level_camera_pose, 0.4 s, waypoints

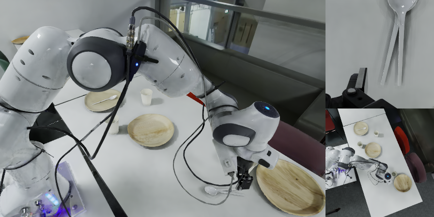R 292 648 402, 0 100 0, -9 0 100, 88. Camera 740, 2 62 79, 100 -3 0
R573662350500600500491500600088

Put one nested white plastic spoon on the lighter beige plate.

R577668351500600500490500600043
